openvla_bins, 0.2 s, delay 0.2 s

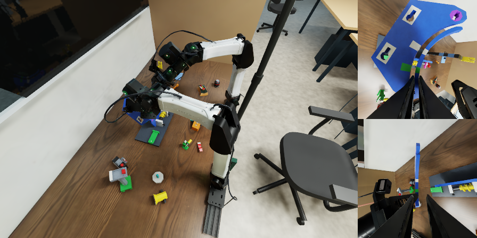R -119 -133 731, -71 63 33, 35 -9 93, 25. L -138 -51 727, -17 0 99, 6 -100 1, 9. Camera 782, 0 -62 -79

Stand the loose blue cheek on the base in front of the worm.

124 131 128 125 128 128 70 131 125 125 128 129 125 0
